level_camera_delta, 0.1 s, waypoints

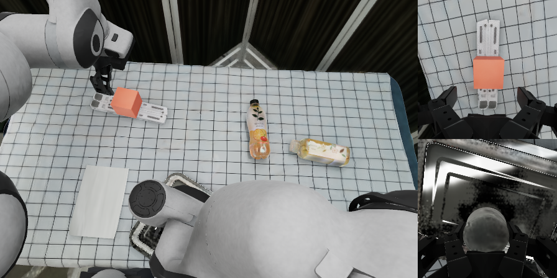R -103 817 74, 0 100 1, -29 0 -96, 56. L -257 661 436, 0 100 0, -23 0 -97, 85. Camera 845, 2 93 36, 100 -2 0

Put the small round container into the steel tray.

R500503499500500500529 L499499500500500500501
